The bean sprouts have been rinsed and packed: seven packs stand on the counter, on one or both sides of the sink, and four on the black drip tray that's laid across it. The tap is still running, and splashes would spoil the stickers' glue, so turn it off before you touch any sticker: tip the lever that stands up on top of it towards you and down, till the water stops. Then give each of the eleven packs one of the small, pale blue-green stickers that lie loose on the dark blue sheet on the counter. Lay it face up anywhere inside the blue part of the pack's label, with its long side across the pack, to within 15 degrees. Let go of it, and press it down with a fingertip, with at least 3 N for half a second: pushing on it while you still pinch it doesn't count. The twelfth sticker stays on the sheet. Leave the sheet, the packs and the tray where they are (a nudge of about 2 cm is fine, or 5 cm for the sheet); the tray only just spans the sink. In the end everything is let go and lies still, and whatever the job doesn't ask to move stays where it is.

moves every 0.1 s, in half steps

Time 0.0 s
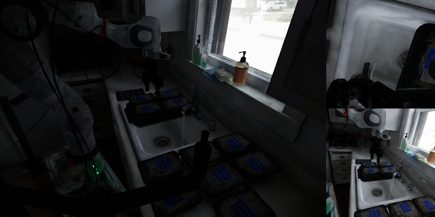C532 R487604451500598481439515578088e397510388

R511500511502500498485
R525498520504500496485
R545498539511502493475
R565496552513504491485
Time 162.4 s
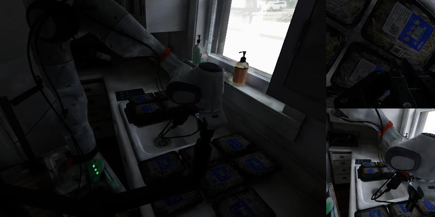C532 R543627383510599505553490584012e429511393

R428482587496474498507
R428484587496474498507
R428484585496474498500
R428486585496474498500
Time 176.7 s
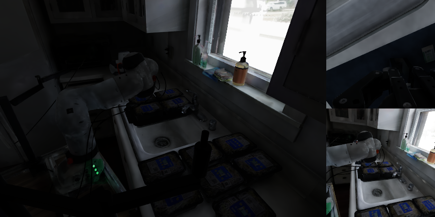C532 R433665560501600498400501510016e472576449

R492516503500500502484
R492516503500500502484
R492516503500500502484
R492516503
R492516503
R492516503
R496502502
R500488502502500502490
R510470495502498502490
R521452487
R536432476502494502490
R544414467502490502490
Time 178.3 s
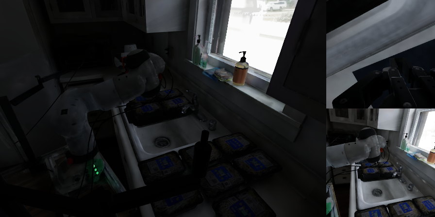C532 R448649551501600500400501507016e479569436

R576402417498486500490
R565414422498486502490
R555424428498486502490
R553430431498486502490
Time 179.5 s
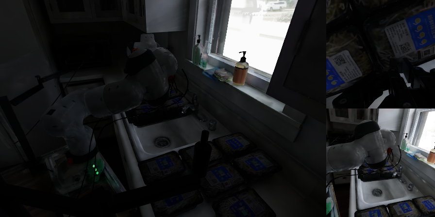C532 R478630522501600499400501497016e487561403

R561440430500488502490
R561442428500488502490
R561442428500488502490
R561444428502488502490
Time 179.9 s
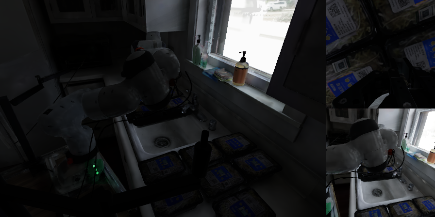C532 R488626511502600498400502494016e487560393

R561446428502488504490
R559448428502488504490
R559450428504488504490
R559450428504488506490
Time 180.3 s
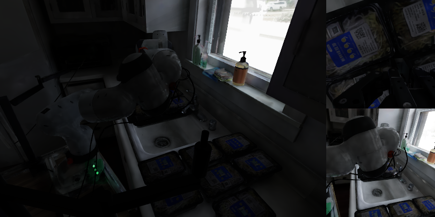C532 R499623501503600497400503492016e486559384

R557452430504488506490
R559454430506488506490
R559458430506488506490
R559458430506488506490
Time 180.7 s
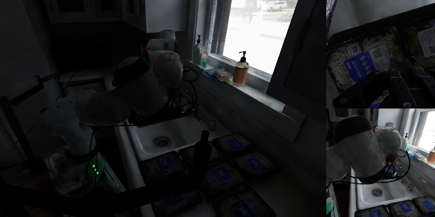C532 R508622490502600497401502489016e484560375

R561460428506488504490
R563462428506488504490
R565462430506488502490
R569464430508488503490
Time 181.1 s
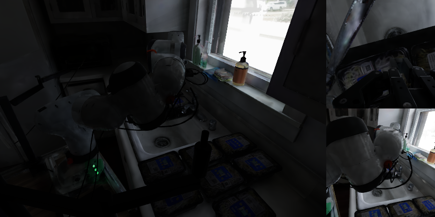C532 R515621480501600496401500486016e483561368

R575466431508488501490
R577466431506488500490
R579468431506488500490
R581468431506488500490
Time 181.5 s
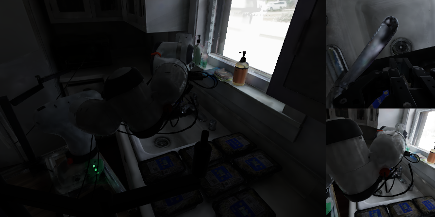C532 R524621470501600497401500483016e480563362

R581470431506488500490
R581474429506490500490
R581476427506490502490
R581480429506490502490
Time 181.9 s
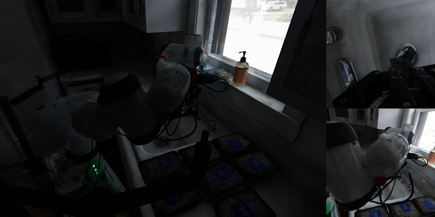C532 R535621458501600497402500479016e478565356

R581484427506490502490
R581488427506490500490
R581490427506490500490
R581492427506490500490
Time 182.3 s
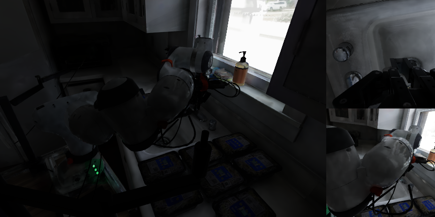C532 R545623448501600497403500477016e477568353

R581494427506490502490
R581496429504490502490
R581498427504490502490
R581500427504490502490
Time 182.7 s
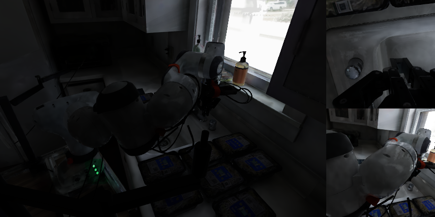C532 R555625438501600497404500474016e476570351

R579502427506490502490
R579506427506490502490
R579508427506490502490
R579510429506490502490
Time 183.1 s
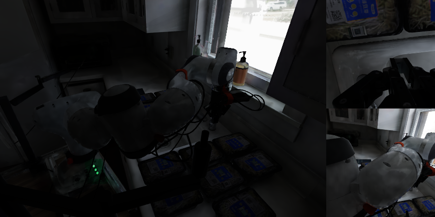C532 R565629427501600497404500471016e476572350

R581514431506490500490e509512509
R583518435506490500490e511512511
R580518439506490500490
R565506456506492500490
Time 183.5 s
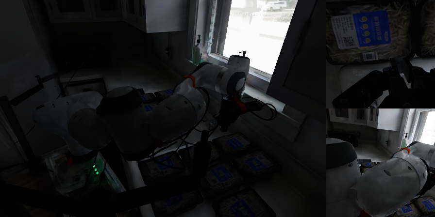C532 R573633418500600497405499468016e477573350

R558506466506492500490
R554506474506492500490
R552510475506492500490
R548510477506492500490
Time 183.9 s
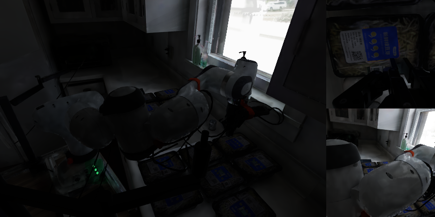C532 R579636412500600497406499466016e478574352

R539506485506494500490
R535506488506494500490
R531508490506494500490e507504511
R529510490506494500490e507504511
